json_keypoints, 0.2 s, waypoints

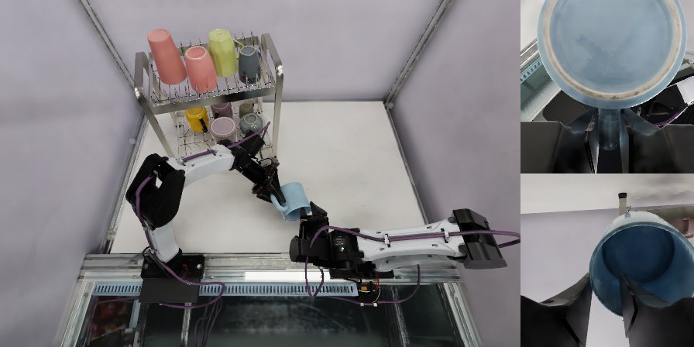R 158 -128 135, 78 16 -60, -15 99 7, 29. L 172 -45 159, -45 -78 -44, 27 -59 76, 16. Camera -125 2 848, 50 2 -87, 0 -100 -2
{"right": {"points": [64.0, -146.5, 207.5, 161.3, -151.9, 133.2, 154.1, -103.2, 136.6]}, "left": {"points": [226.1, 48.6, 212.5, 177.2, -55.3, 173.0, 167.5, -33.7, 145.3]}}

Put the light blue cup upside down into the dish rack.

{"right": {"points": [50.5, -153.5, 205.0, 146.2, -162.2, 129.0, 139.3, -113.0, 130.9]}, "left": {"points": [226.9, 49.3, 215.6, 175.2, -50.4, 172.1, 169.9, -38.9, 156.6]}}
